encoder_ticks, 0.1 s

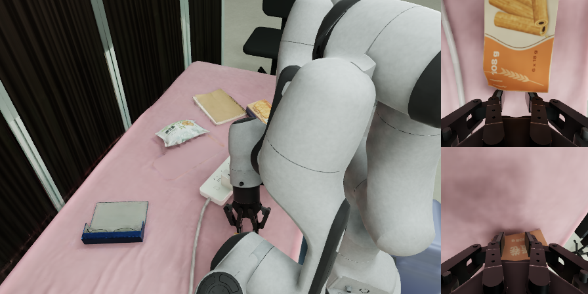R joints 27 33 33 -128 49 166 46, 258 262 29, -25 45 -86, -97 -14 21, 32. L joints 21 6 28 -159 -26 157 110, 227 518 38, 3 -15 -99, -99 -15 -1, 32. Camera 148 724 827, 28 -66 -69, -92 -39 0
2354,2422,2422,586,2607,3935,2576,32,2289,2120,2363,240,1749,3831,3302,32

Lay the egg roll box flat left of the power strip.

2288,2400,2462,547,2650,3935,2513,32,2313,2137,2377,277,1759,3791,3335,32
